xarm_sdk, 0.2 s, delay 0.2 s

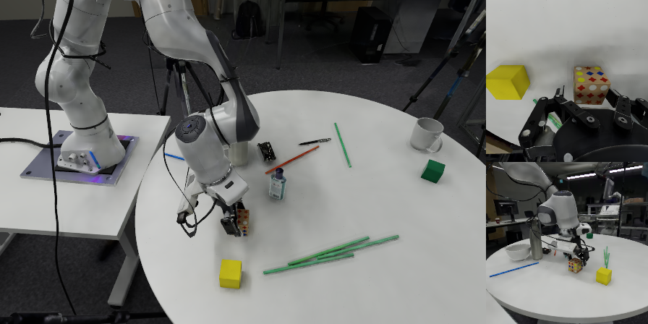R 507 -260 39, 29 -1 -96, 2 100 -1, 79. Camera 554 -742 736, -6 72 -69, 100 8 0
arm.set_servo_cartesian([507.3, -260.0, 38.8, -179.6, 17.1, 179.2])
arm.set_gripper_position(763)

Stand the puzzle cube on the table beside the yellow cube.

arm.set_servo_cartesian([504.5, -258.3, 39.2, -179.9, 17.0, 179.0])
arm.set_gripper_position(760)
